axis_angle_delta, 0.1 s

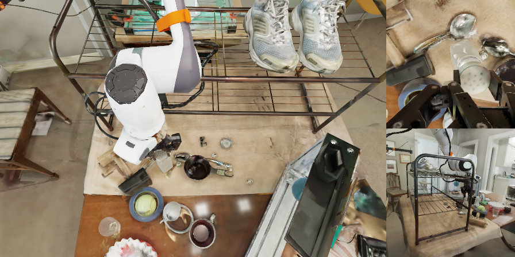R 687 -34 130, 0 3 -100, -26 97 3, 40. Camera 908 65 739, -45 0 -89, 0 100 0

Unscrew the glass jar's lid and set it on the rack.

position: -0.4 -0.7 1.5; rotation: -0.92 0.22 0.33 1.5; gripper: 0.0
